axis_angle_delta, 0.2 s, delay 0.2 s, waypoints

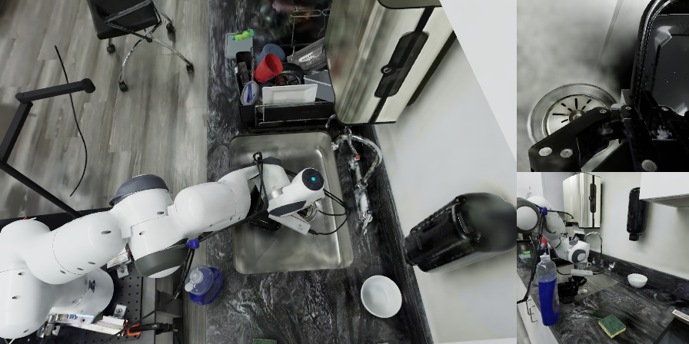R 659 226 -89, -14 11 -98, -84 51 18, 14. Camera 515 -189 1085, 5 45 -89, 99 -12 -1

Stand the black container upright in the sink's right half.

position: -0.9 -0.6 2.0; rotation: -0.24 0.97 -0.02 1.4; gripper: 0.0
